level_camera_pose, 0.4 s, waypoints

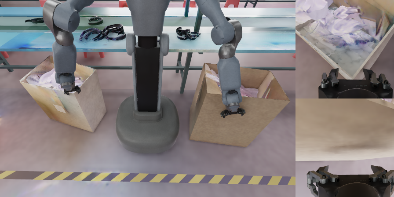R 608 864 675, 45 87 21, 89 -43 -15, 102. L -549 784 828, -27 85 44, 92 10 37, 62. Camera 554, 0 71 71, 100 0 0
R652716419545587521589457485102 L363696457473585544592510537062

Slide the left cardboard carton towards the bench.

R659716419546586521589456485103 L361695461472584546592510537060
